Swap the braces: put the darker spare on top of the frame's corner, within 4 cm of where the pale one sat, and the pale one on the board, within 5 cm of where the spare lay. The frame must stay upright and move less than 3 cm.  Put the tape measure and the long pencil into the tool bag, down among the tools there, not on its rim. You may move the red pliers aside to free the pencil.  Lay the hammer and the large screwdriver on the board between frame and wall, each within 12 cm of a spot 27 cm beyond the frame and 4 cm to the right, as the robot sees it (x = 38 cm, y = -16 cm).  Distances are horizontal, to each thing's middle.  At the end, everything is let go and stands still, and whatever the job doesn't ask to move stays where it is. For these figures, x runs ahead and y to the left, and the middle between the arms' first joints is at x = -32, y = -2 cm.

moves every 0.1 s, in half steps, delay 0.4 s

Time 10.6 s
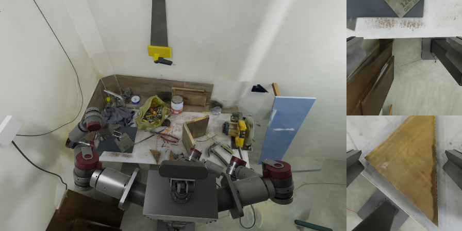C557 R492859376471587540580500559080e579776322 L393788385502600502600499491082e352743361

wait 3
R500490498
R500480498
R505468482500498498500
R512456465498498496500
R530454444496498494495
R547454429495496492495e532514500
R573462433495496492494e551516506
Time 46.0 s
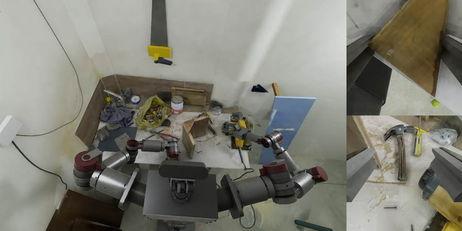C557 R593806418461565565586500552059e668757311 L493861373500600499581500559068e435752358

L502492500
L498484502
L496478500
L494474502
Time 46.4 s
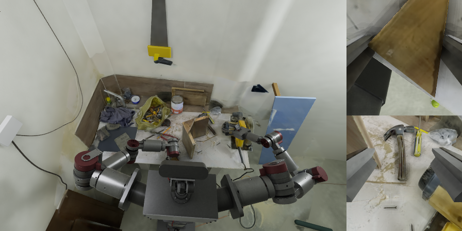C557 R593806418461565565586500552059e668757311 L493861374500600499581501559068e435752358

L492472505
L492478505e484482525
L492484505e487482521
L496490506
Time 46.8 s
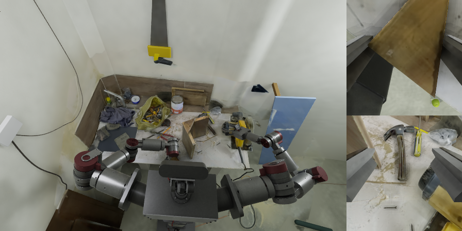C557 R593806418461565565586500552059e668757311 L493857373499600499581501559068e434750360

hold
hold
hold
L496498500500508498490
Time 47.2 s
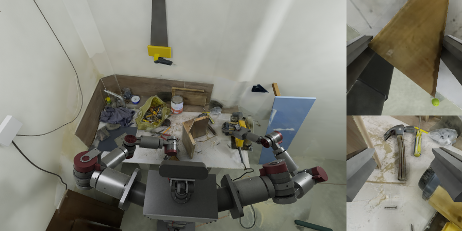C557 R593806418461565565586500552059e668757311 L491853374499600499581501559067e431748363

L492498503500516500490
L482496507500528500490
L479492510500540500490
L469492514500550500490
L465492517500558500490
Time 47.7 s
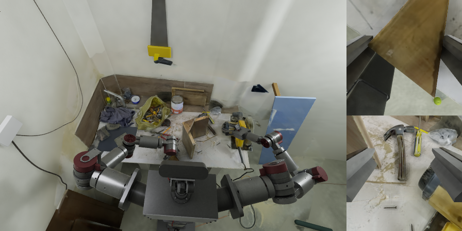C557 R593806418461565565586500552059e668757311 L491853374500600499583501555067e430748364

L463496519502560500490
L463496517502560500490
L461496517500558500490
L461498517500558500490
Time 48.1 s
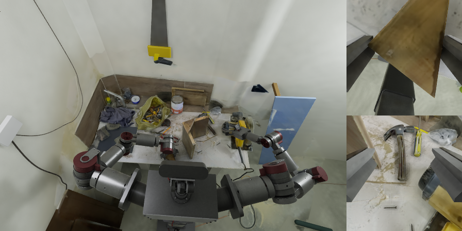C557 R593806418461565565586500552059e668757311 L486851376500600499597500523067e425746368

L463498517500558500490
L463498517500560500490
L463498517500560500490
L463500517502558500490
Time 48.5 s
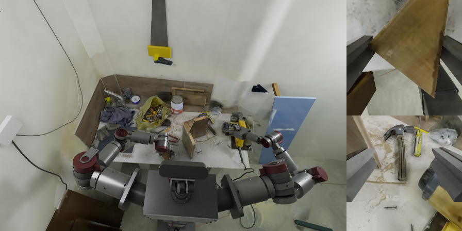C557 R593806418461565565586500552059e668757311 L478850379500600500597500475067e417745372

L463500517502558500490
L461502517500560500490
L463502517500558500490
L463504517500558500490
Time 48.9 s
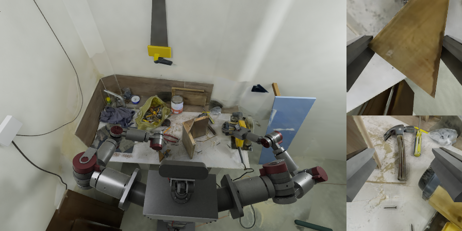C557 R593806418461565565586500552059e668757311 L471850382500600499573500432067e410742375

L467510516500554500490e472504500
L469516514500550500490e476510498
L476528506500538502490
L484534505500526500490
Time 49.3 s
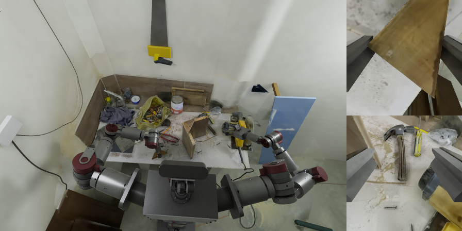C557 R593806418461565565586500552059e668757311 L463850385500600500533500406067e404740377

L492532503500516500490
L496530500
L500520498
L500512498
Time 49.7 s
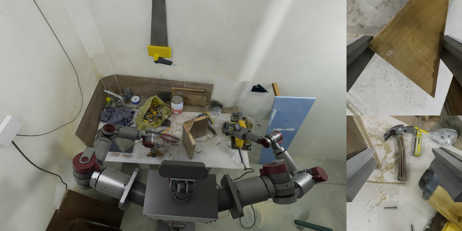C557 R593806418461565565586500552059e668757311 L458854387500600500499500400067e400741377

L500506500500502500514
L500502500500502500514
L500500500500500500511
hold
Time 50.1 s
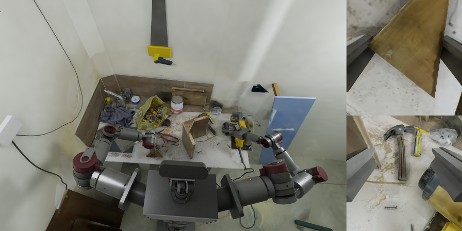C557 R593806418461565565586500552059e668757311 L457860388500600500495500400067e400743376

hold
hold
hold
hold
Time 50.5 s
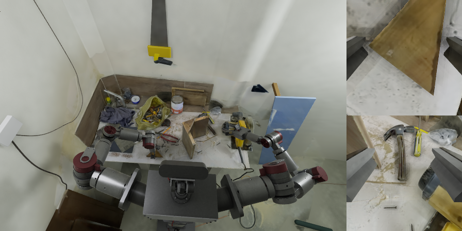C557 R593806418461565565586500552059e668757311 L456860388500600500494500400079e400744376

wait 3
L500490500
L500478500
L509462517504502498484
L518450535508504495484
L534446562511508491475
L546446583515510489484
L557456598519512487487
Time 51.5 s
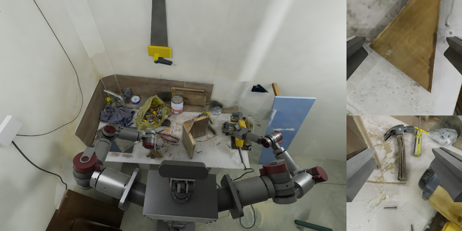C557 R593806418461565565586500552059e668757311 L457857388500600500493500400077e400742377

L564466606519514485494
L557476594517510487500
L550484583515508489500
L536490556510506493500
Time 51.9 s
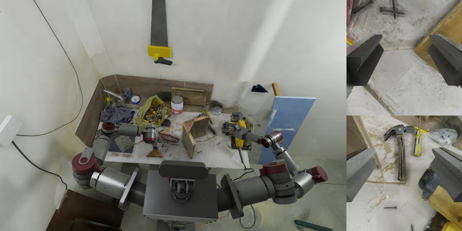C557 R593806418461565565586500552059e668757311 L465847402507599509487510401049e401737379

L522496535506504496500
L513498515e506510496
L504500504
hold
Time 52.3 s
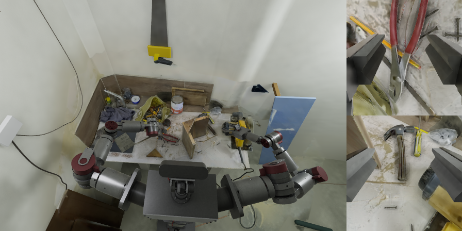C557 R593806418461565565586500552059e668757311 L476842422517596520481523405045e405735379

hold
hold
L500504500500500500492
L500510502500500500492
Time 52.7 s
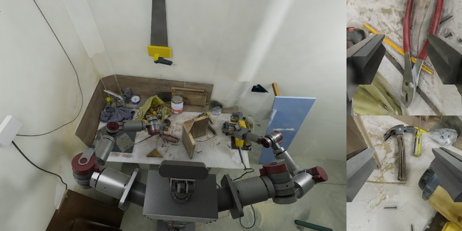C557 R593806418461565565586500552059e668757311 L478841425519596522479526406045e407736379

L502518504500500500487
L504526504500500500491
L504532504500500500491
L504536506500500500495
L506534506
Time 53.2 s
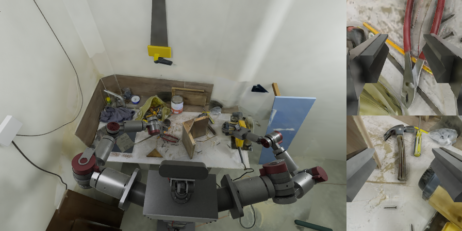C557 R593806418461565565586500552059e668757311 L478843426519596522479526406037e408737378

L508532503
L506526502
L506524502
L506520502
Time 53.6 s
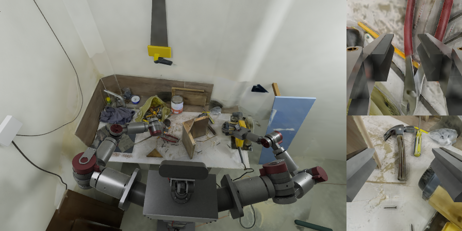C557 R593806418461565565586500552059e668757311 L479849427518596523479526406026e412740376

L506516500
L504512500
L504508500
L502504500500500500473
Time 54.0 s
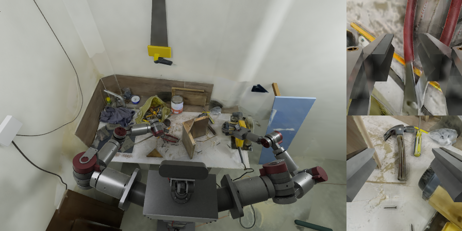C557 R593806418461565565586500552059e668757311 L480855428518596522479526406026e417743373

L502502498500500500473
L500500500500500500486
hold
hold
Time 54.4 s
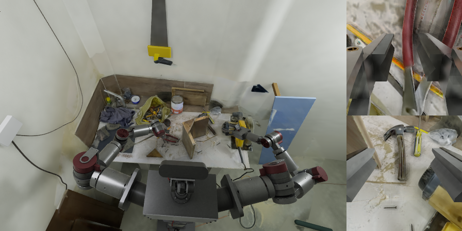C557 R593806418461565565586500552059e668757311 L480857429518596522479526406020e419745372

hold
L500498500
L500494500
L498484498
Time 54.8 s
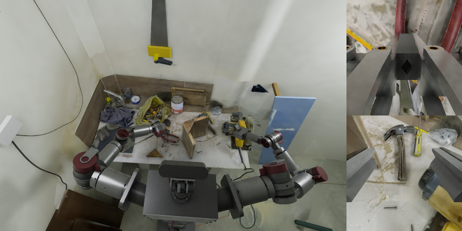C557 R593806418461565565586500552059e668757311 L481857429519596523479526406000e419745372

L500476494
L498472496
L498470494
L498476496
L498482498
L498490500
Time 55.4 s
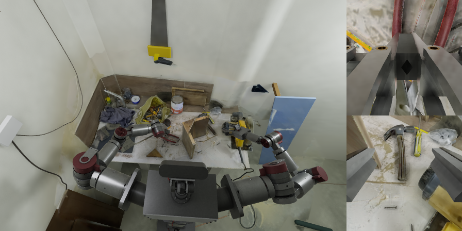C557 R593806418461565565586500552059e668757311 L481854426519596522479525406000e417743373

hold
hold
hold
hold
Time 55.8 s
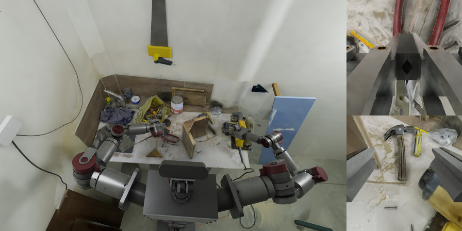C557 R593806418461565565586500552059e668757311 L481850425519596522479526406000e413741376

L500500494498504500514
L497498490496506502511
L493498480492510505520
L490496473490516505513
L488496471490516505508
L488496471490516507500
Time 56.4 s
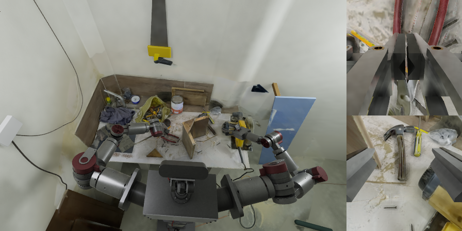C557 R593806418461565565586500552059e668757311 L480850425519596521477525406006e413740376

L490496479492510505500
L497496486494506502500
L498498494
hold
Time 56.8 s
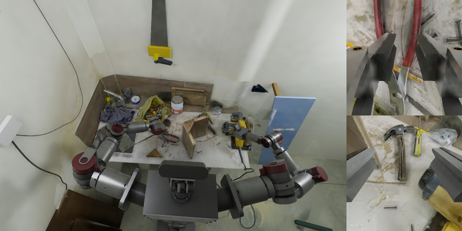C557 R593806418461565565586500552059e668757311 L478849419516598512464517408022e413739376

hold
hold
L502504500
L504506502
